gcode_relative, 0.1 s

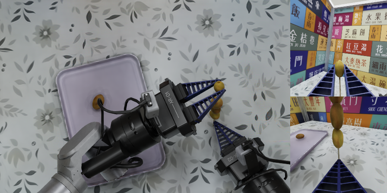R 349 -149 54, 85 49 -19, 50 -87 0, 2. L 384 -125 262, 36 -84 41, -93 -33 14, 20. Camera 134 28 1151, 26 -1 -97, -3 -100 0

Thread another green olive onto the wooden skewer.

T1 G91 G1 X0.0 Y0.0 Z0.0 A0.0 B0.0 C0.0 S0.0
T2 G91 G1 X0.1 Y-0.1 Z-2.1 A0.4 B0.3 C0.0 S14.5
